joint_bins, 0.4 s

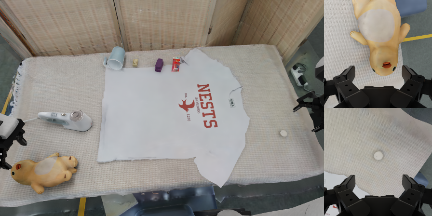R joints -6 10 -40 -130 13 124 -34, 344 -582 145, -9 20 -97, -92 -40 0, 85. L joints 12 -5 20 -146 13 128 79, 318 483 142, -26 2 -96, -94 20 26, 85. Camera 94 -10 844, 45 -5 -89, -10 -99 0

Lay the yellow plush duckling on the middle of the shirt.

128 128 128 128 128 128 128 255 127 129 129 128 128 128 127 254
